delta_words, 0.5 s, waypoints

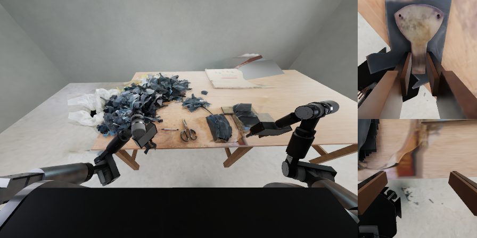R 479 554 344, -1 97 24, 100 2 -1, 74. L -202 640 332, 0 100 0, 57 0 82, 17. Base. Camera 656, 0 75 66, 100 0 0

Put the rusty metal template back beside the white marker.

R right 0 L left 1 up 13 tipaway 0 open 13 B500500500
